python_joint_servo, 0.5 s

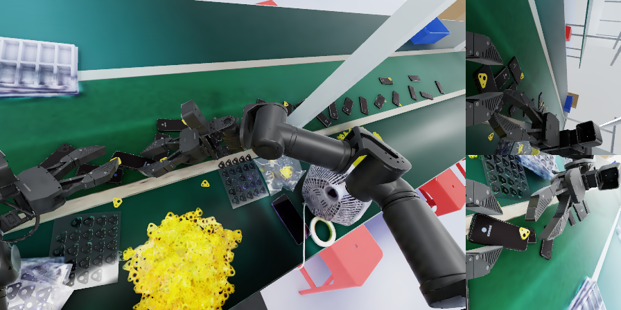R joints -70 -31 83 -81 -75 31 23, 527 91 85, 12 79 -60, 90 -35 -28, 50. L joints -25 34 -12 -74 28 18 -66, 556 173 105, 38 -90 -24, -88 -43 22, 45. Camera 297 162 691, 26 -46 -85, -38 -86 34
right.servo_j([-1.230, -0.535, 1.446, -1.413, -1.312, 0.545, 0.395])
right.gripper.move(0.050)
left.servo_j([-0.443, 0.588, -0.204, -1.296, 0.494, 0.322, -1.154])
left.gripper.move(0.045)

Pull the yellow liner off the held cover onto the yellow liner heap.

right.servo_j([-1.232, -0.533, 1.446, -1.413, -1.314, 0.540, 0.396])
right.gripper.move(0.008)
left.servo_j([-0.432, 0.580, -0.206, -1.313, 0.495, 0.335, -1.130])
left.gripper.move(0.043)
